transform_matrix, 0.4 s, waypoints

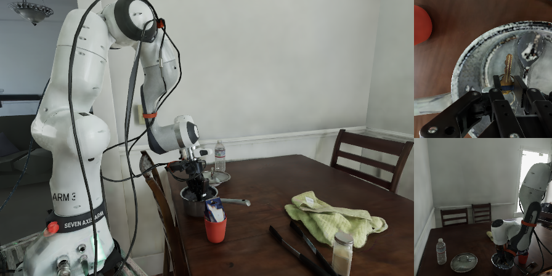R 423 -11 56, -4 -32 -95, 9 94 -32, 22. Camera -137 -623 498, 68 70 -22, 71 -71 -3
matrix: -0.995 0.093 -0.038 0.423 0.100 0.941 -0.322 -0.011 0.006 -0.324 -0.946 0.056; gripper: 0.022

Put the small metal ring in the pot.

matrix: -0.993 0.105 -0.046 0.428 0.115 0.922 -0.369 -0.024 0.003 -0.372 -0.928 0.039; gripper: 0.000
